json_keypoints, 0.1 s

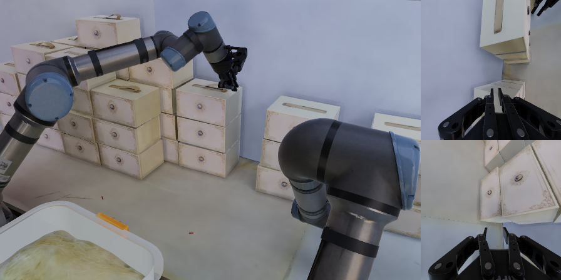R 711 -432 111, 60 56 -57, 65 8 76, 43. L 740 -31 390, 57 -7 -82, -81 -17 -55, 15. Camera -316 -666 831, 72 51 -47, 58 -82 0
{"right": {"points": [639.8, -499.6, 179.5, 691.2, -434.7, 87.1, 731.8, -429.6, 134.6]}, "left": {"points": [671.9, -23.2, 488.1, 726.1, -34.4, 380.2, 754.8, -28.4, 399.8]}}

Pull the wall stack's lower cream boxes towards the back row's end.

{"right": {"points": [682.3, -486.6, 168.8, 733.1, -422.0, 75.7, 772.8, -414.3, 124.3]}, "left": {"points": [671.9, -23.0, 488.2, 726.4, -34.2, 380.4, 754.7, -28.3, 399.7]}}
